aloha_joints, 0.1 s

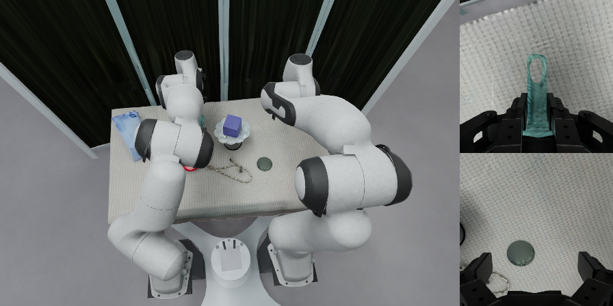R joints -2 -8 -1 -135 -2 126 -22, 476 -275 252, -3 -2 -100, -40 -91 3, 85. L joints -37 41 32 -91 -26 126 -25, 685 114 131, 2 -1 -100, -28 -96 1, 19. Camera -130 -4 1166, 46 -2 -89, -8 -100 -2
[-0.654, 0.717, 0.558, -1.595, -0.460, 2.208, -0.432, 0.22, -0.029, -0.133, -0.018, -2.353, -0.033, 2.190, -0.391, 1.00]

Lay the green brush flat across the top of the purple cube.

[-0.781, 0.557, 0.612, -1.667, -0.364, 2.105, -0.573, 0.00, -0.048, -0.200, -0.051, -2.433, -0.015, 2.233, -0.470, 1.00]
